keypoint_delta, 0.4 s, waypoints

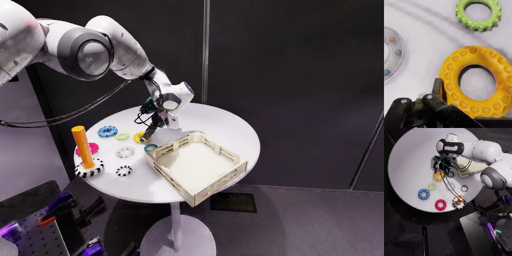R -237 509 846, -67 74 8, 12 0 99, 82. Camera 528, 0 48 88, 100 0 0

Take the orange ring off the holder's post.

R501497500499501493501501505
